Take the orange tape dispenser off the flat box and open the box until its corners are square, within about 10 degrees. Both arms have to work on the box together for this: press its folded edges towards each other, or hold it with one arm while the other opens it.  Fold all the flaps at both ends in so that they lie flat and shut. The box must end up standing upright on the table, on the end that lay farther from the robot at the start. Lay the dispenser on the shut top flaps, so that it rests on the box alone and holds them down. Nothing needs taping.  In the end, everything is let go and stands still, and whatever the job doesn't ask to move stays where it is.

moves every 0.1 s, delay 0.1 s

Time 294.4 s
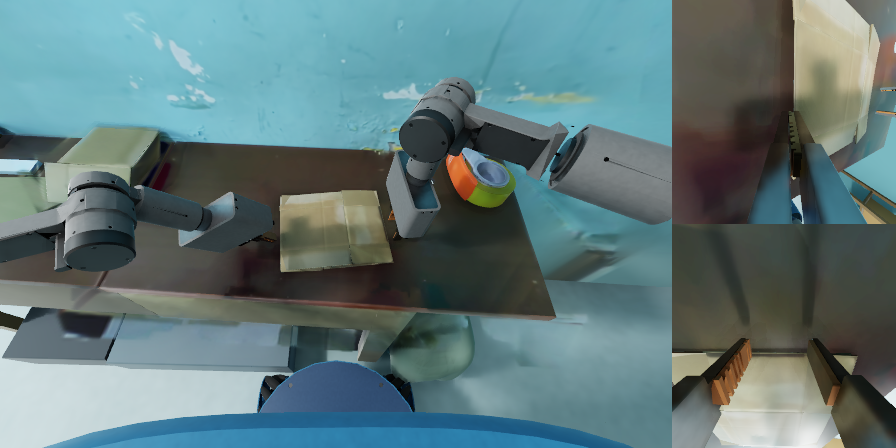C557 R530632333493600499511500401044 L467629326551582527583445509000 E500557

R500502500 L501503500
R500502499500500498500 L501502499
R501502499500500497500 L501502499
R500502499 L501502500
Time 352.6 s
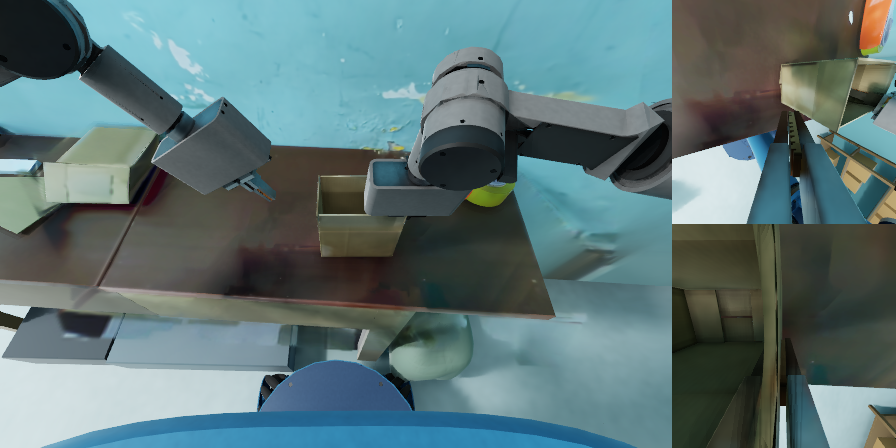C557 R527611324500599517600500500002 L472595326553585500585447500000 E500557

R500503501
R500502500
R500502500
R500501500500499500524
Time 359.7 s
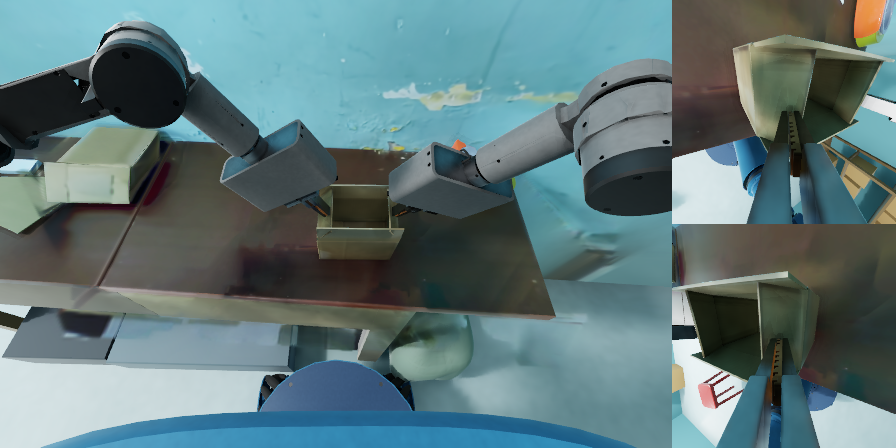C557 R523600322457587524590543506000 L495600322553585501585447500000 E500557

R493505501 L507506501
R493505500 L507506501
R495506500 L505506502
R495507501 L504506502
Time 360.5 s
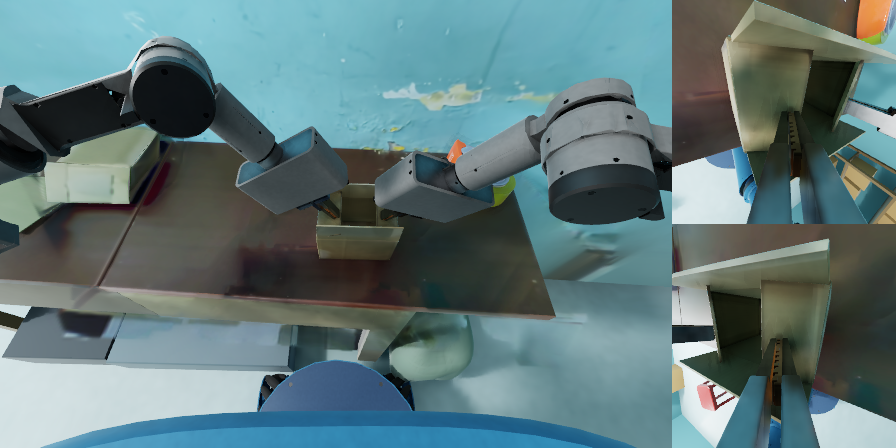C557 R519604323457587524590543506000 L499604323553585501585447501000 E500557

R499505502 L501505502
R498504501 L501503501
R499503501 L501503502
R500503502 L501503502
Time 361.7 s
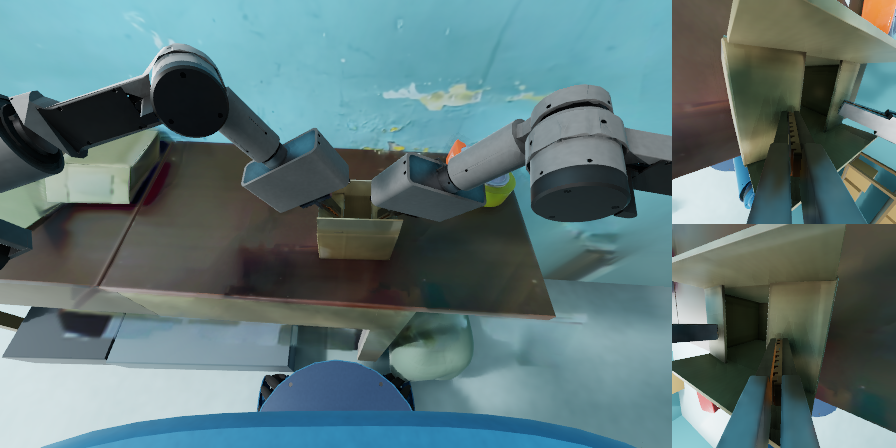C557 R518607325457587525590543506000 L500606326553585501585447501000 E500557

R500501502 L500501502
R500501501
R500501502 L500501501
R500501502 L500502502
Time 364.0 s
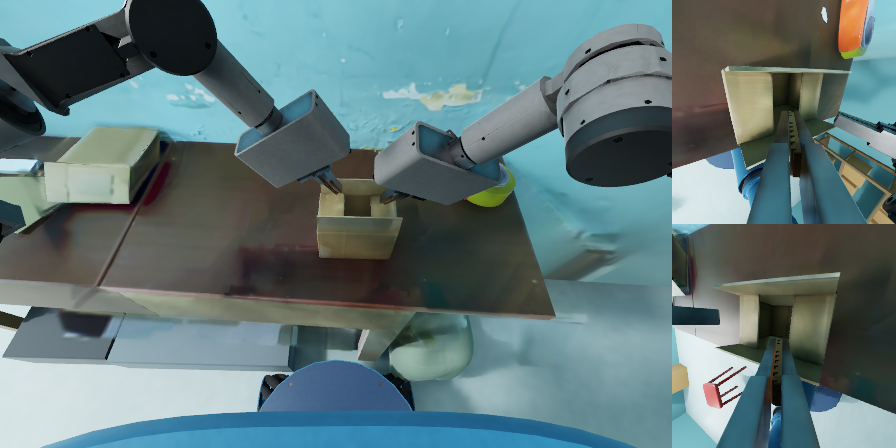C557 R517595324456586524589544506000 L500594331555584501584445500000 E500557

R494495489 L507495510
R494495489501500501500 L507495510500500498500
R493497489501500502500 L507497510500501497500
R493499489501501502500 L508499511500501497500
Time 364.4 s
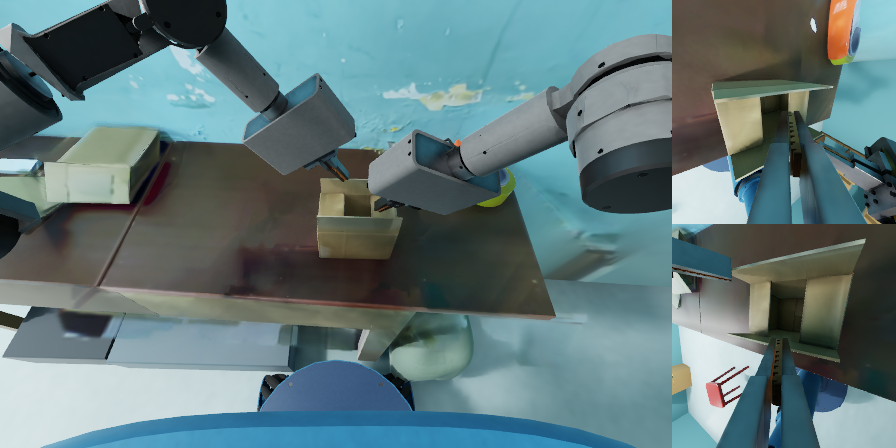C557 R515593319454585526589546506000 L503592335558581501581442499000 E500557

R493500489 L508500510500500497500
R492500489501500501500 L508500511499500497500
R492500489501500502500 L508500512499501497500
R493500489 L508500512500500497500
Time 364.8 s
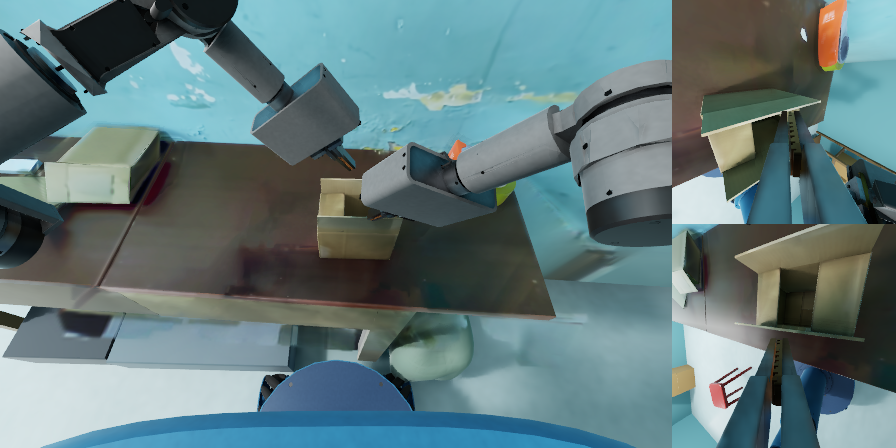C557 R512593315453584528588548505000 L506591341562579500579438499000 E500557

R493500489501501502500 L508500510500500497500
R495500492 L505500506
R498506498 L503507500
R499512502 L502513498
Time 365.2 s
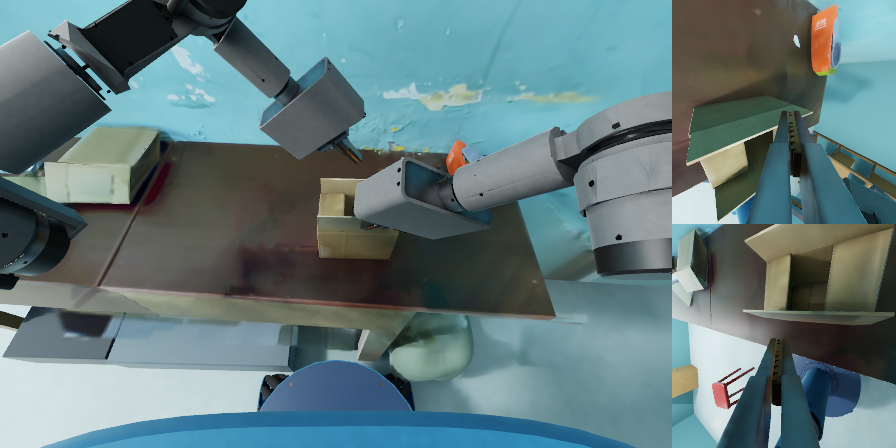C557 R509593311451582529587550506000 L509592344564577500577436499000 E500557

R499514502 L501514498
R499515501 L501514499
R499511501 L501511499
R500506506 L500507494
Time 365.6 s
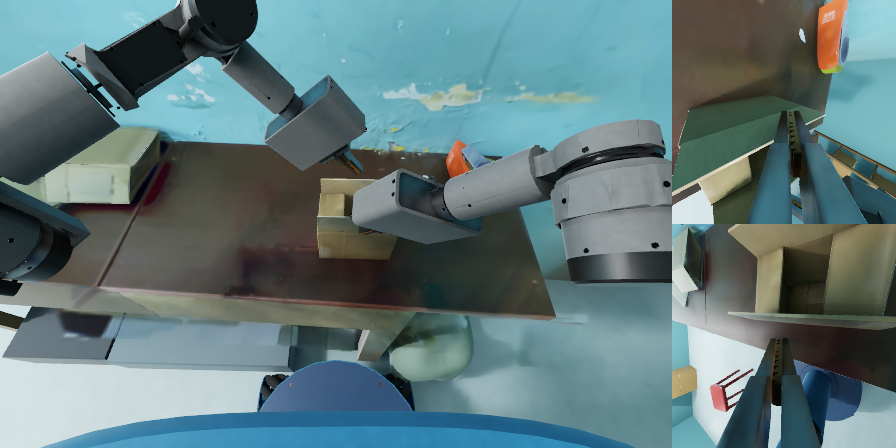C557 R509598312451582530587550505000 L509597343564577499577436498000 E500557

R501505511 L500505489
R500503512 L499503489
R500502512 L499501489
R500501507 L499500494
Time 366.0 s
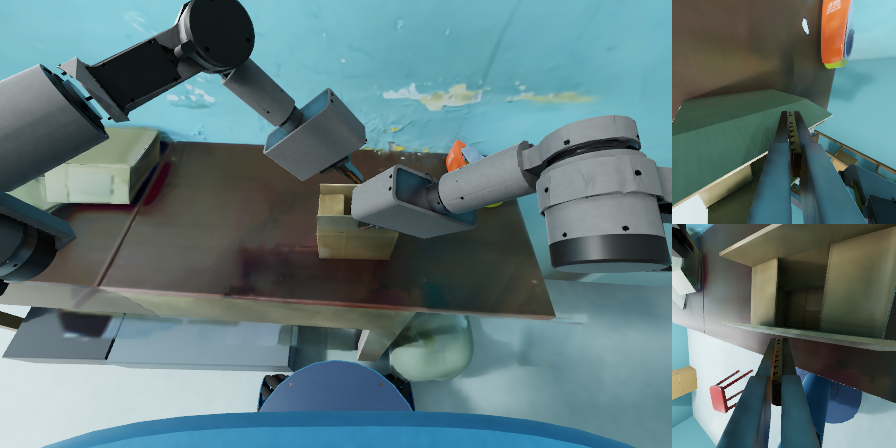C557 R509600316451582529587550505000 L509599339564577499577436498000 E500557

R500502506 L499502495
R501504507 L500504493
R501504507 L500503494
R500504506 L499503495
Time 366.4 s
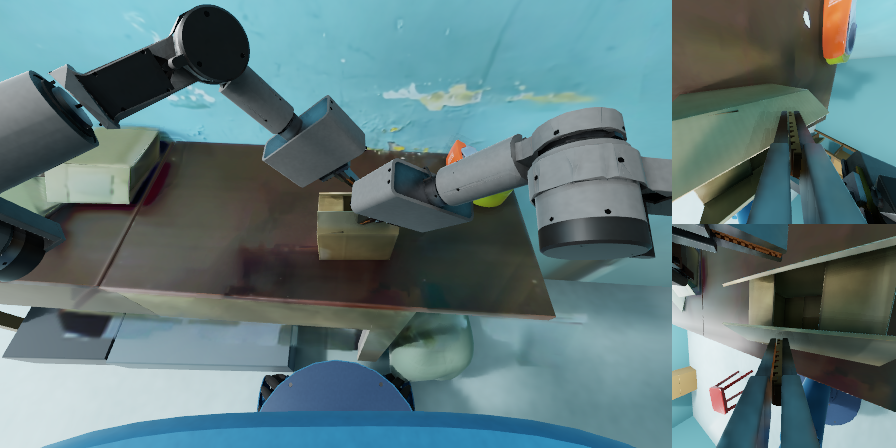C557 R509601319451582529587550505000 L509600336564577499577436498000 E500557

R500504505 L499504495
R501505505 L499504495
R501504504 L500504496
R501504503 L500504497
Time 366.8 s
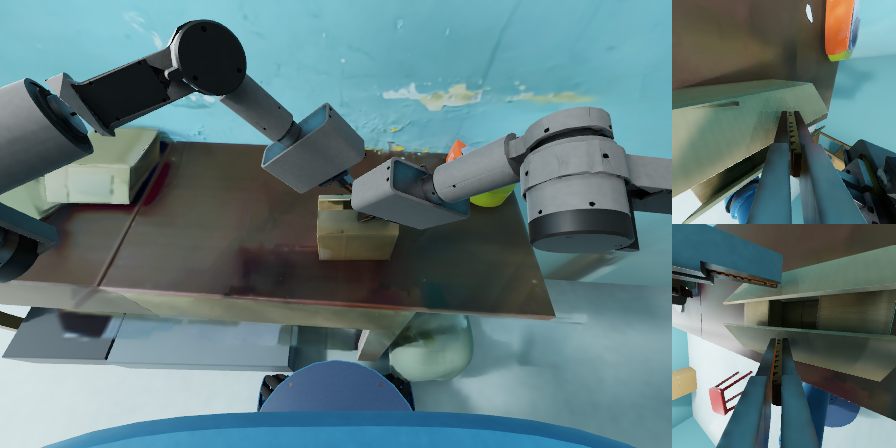C557 R509602321451582529587550505000 L509601334564577499577436498000 E500557

R500505502 L499504498
R500505502 L499504498
R501504502 L500504498
R501503502 L499503499
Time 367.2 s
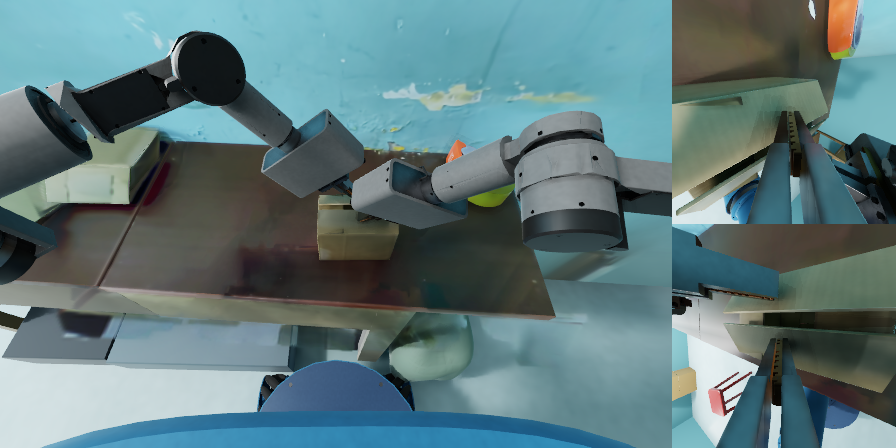C557 R509604322451582529587550505000 L509603333564577499577436498000 E500557

R500503502 L499503499
R500502501 L500502499
R500502500 L500502499
R501502500 L500503499
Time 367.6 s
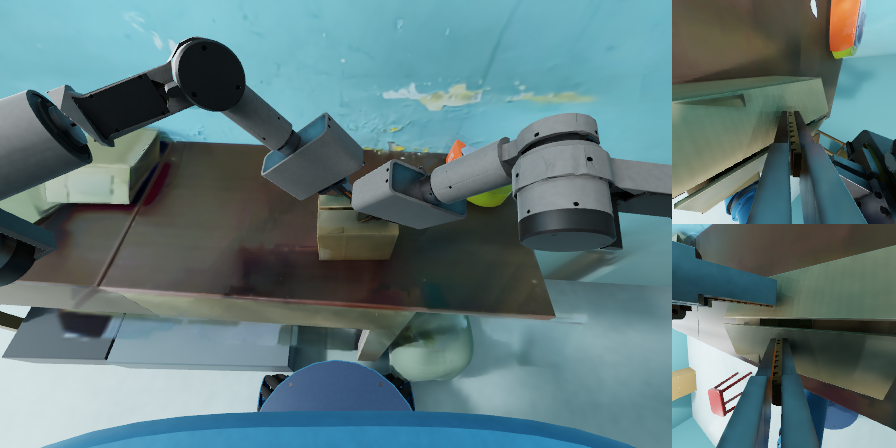C557 R509605323451582529587550505000 L508604332564577499577436498000 E500557

R501502500 L500503499
R500502500 L500502499
R500502501 L499502500
L499503500
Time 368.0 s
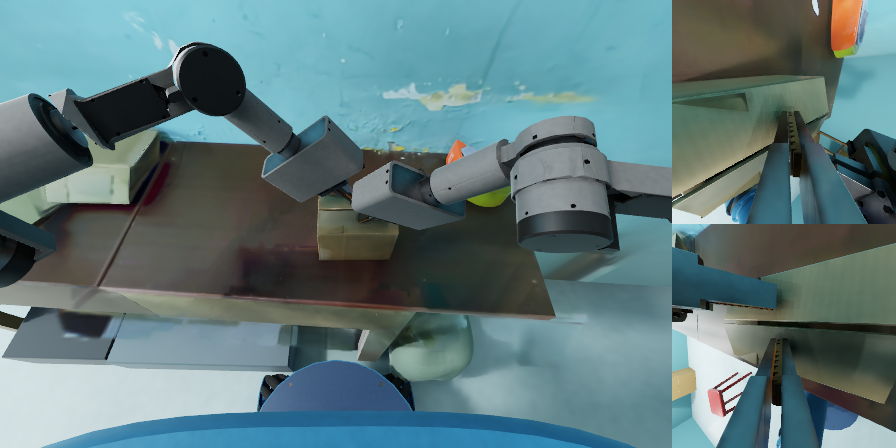C557 R509606323451582529587550505000 L508605332564577499577436498000 E500557

R500501500 L500503500
R500502500 L500502500
R501502500 L500503500
R501502500 L500503500
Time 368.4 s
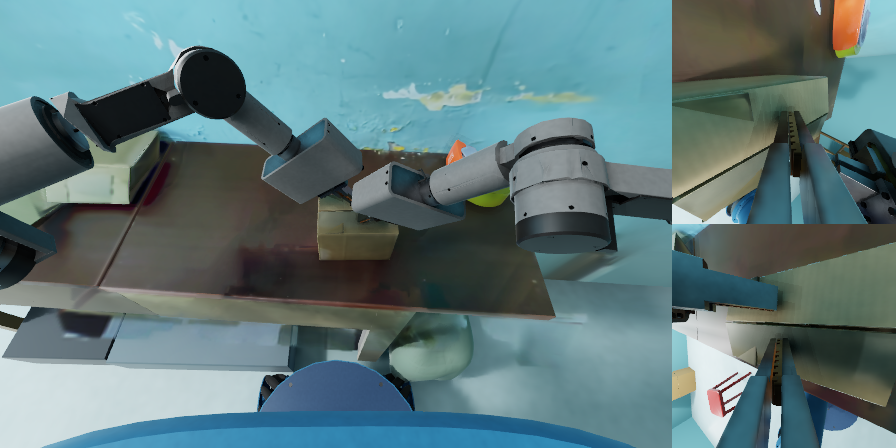C557 R509606323451582529587550506000 L508606332564577499577436499000 E500557

R500502500 L500503500
hold
hold
hold
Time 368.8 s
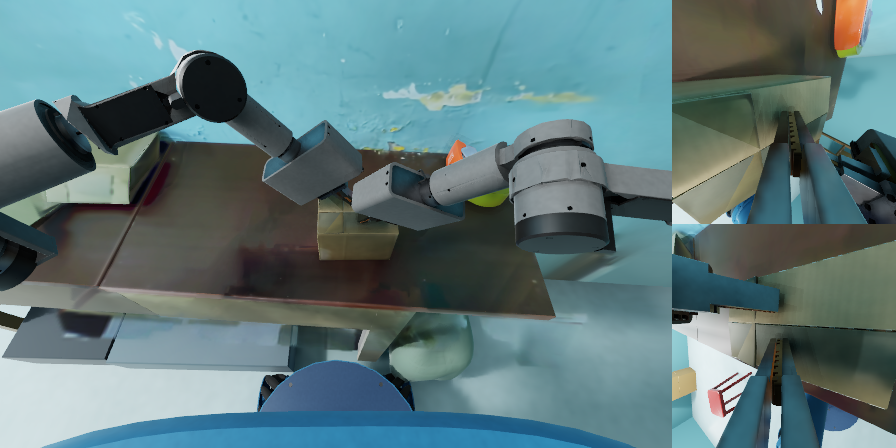C557 R509607323451582529586550505000 L508606332564577499577436499000 E500557

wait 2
R500495500 L500494500
R500489500 L500488500
R500489500 L500489500
R505491501 L495491500
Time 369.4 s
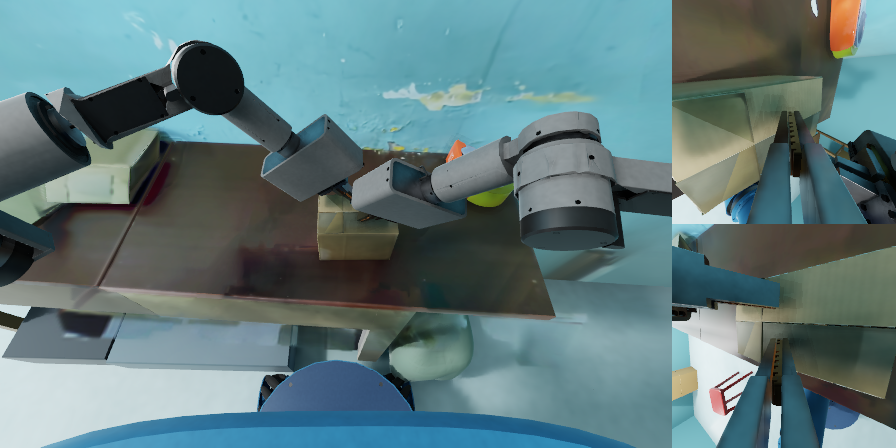C557 R509604323450582529586551505000 L508603332564577500577436498000 E500557

R509491502 L491491499
R511491503 L489492500
R511491502 L489492501
R511491502 L489491500
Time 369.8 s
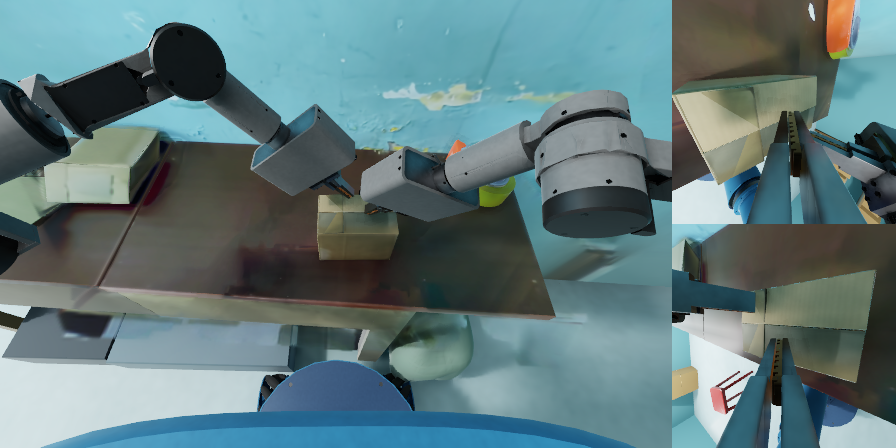C557 R513600323450582529586551506000 L505600332564577500577436499000 E500557

R510491502 L490491500
R507495501 L493495500
R506494502500500500540 L494494500
R506490503500500500540 L493491500
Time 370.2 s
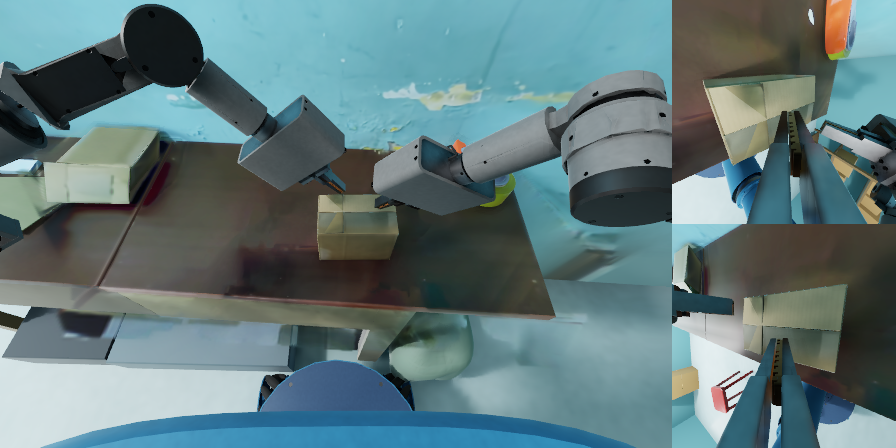C557 R516597324450582529586551506011 L501596332564577500577436499000 E500557

R507488503500500500540 L492490501
R505491502500500500528 L494492500
R502496501500500500511 L497496500
hold
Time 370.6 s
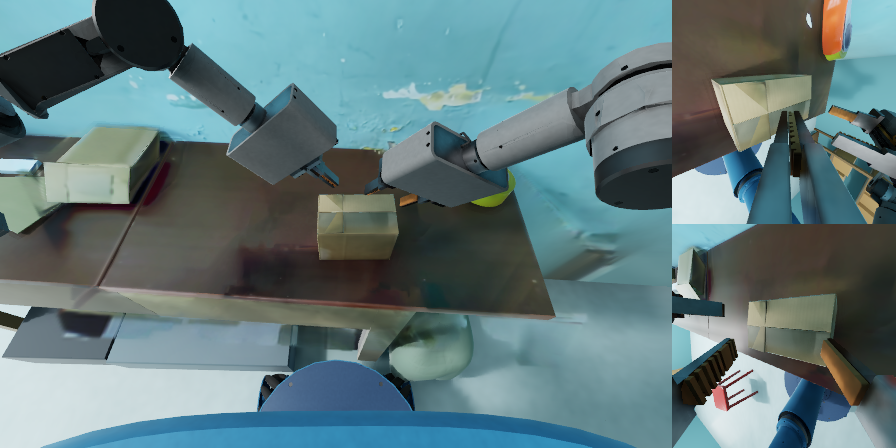C557 R518593325450582529586551506067 L498593332564577500577436499000 E500557

hold
hold
R503501505500500499500
R511503518502500496500
R521505533503500492500
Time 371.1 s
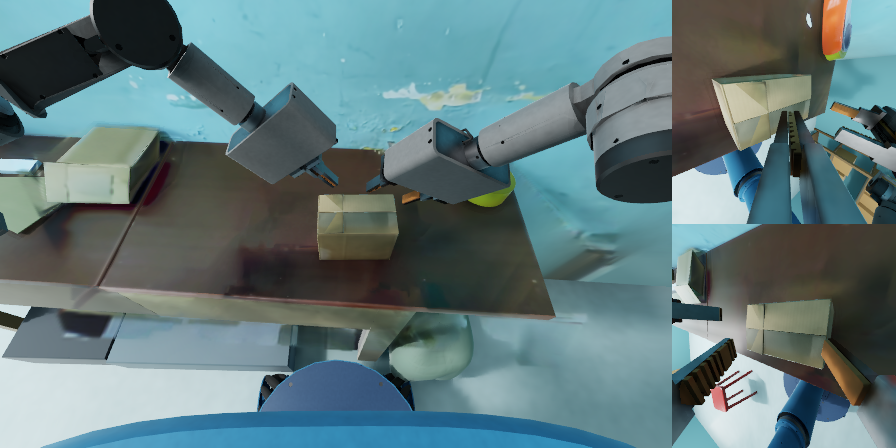C557 R520593327451582530587549506067 L498593332564577500577436499000 E500557

R532508544503500489500
R542511550502500486500
R550514549501500484500
R555514544499499484500
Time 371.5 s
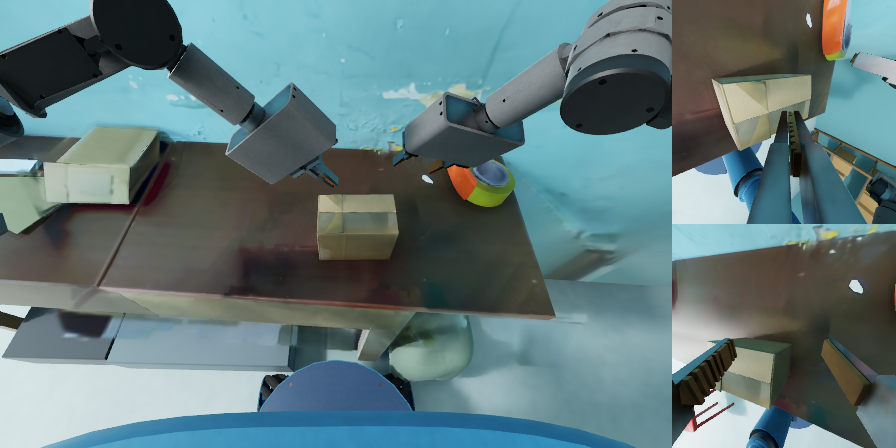C557 R536596347467588533594532509067 L498593332564577500577436499000 E500557

R559515537496498484500
R556516526494498485500
R552515517493499487500
R544513510493498490500
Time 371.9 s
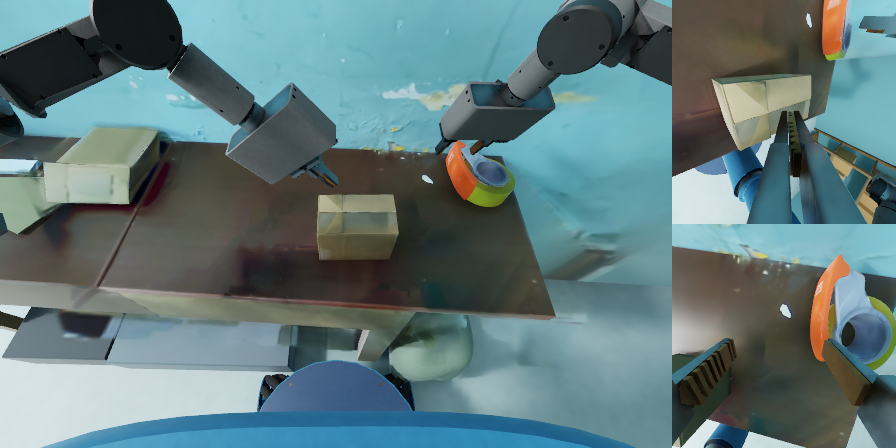C557 R560603361488595527599509512067 L498593332564577500577436499000 E500557

R533509505494498494500
R518505502497499496500
R506503500
hold
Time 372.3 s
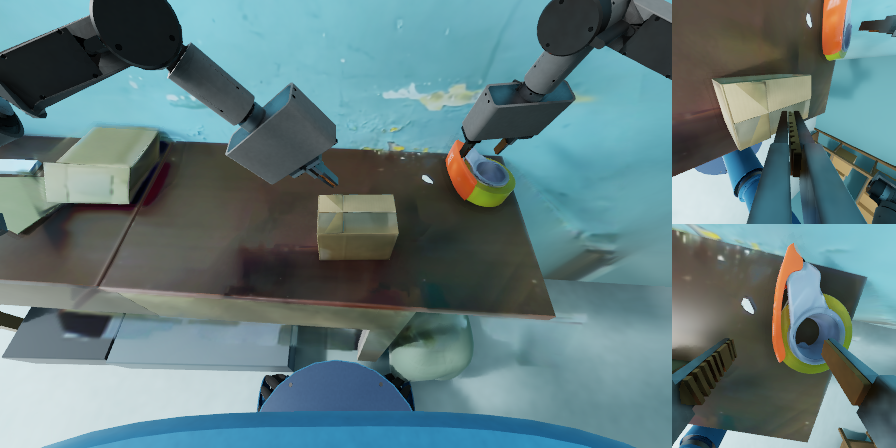C557 R572606363496598521599501514067 L498593332564577500577436499000 E500557

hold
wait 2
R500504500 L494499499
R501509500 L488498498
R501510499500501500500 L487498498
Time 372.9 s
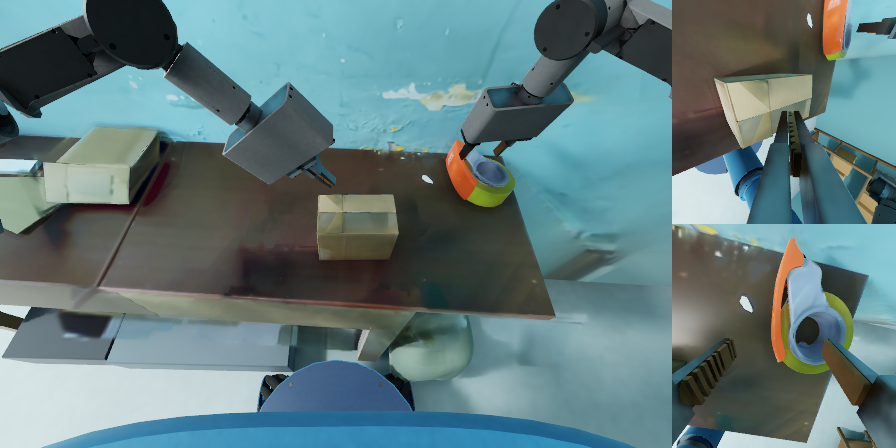C557 R573607363497598520599500514067 L496592332564577500577436499000 E500557

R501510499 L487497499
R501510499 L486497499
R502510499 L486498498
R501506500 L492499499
